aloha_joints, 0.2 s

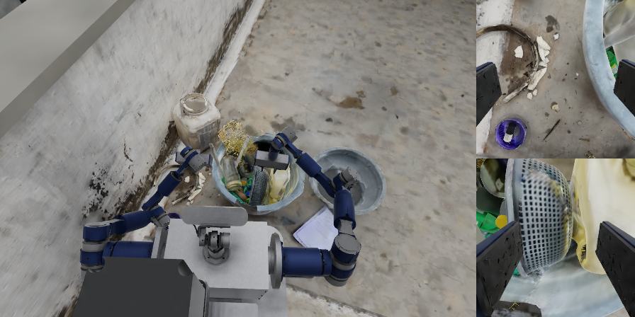R joints -24 75 30 -71 52 96 53, 511 -204 356, 17 -1 -98, -13 -99 -2, 54. L joints -120 -107 133 -93 5 110 -41, 520 144 374, 37 -4 -93, -6 -100 2, 85. Camera -182 -49 1554, 53 0 -85, 3 -100 2
[-2.098, -1.871, 2.321, -1.625, 0.093, 1.912, -0.709, 0.98, -0.422, 1.310, 0.529, -1.237, 0.907, 1.675, 0.918, 0.63]

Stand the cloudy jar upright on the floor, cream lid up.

[-2.031, -1.928, 2.399, -1.506, 0.233, 1.812, -0.862, 1.00, -0.422, 1.310, 0.529, -1.237, 0.907, 1.675, 0.918, 0.64]
